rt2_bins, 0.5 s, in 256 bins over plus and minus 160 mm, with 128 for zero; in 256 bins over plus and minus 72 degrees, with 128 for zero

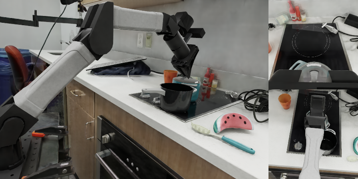R 598 168 101, 76 20 -62, 25 -97 0, 10. Camera 135 -426 234, 35 89 -28, 93 -35 7

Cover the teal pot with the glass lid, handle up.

0 128 127 132 128 127 128 160
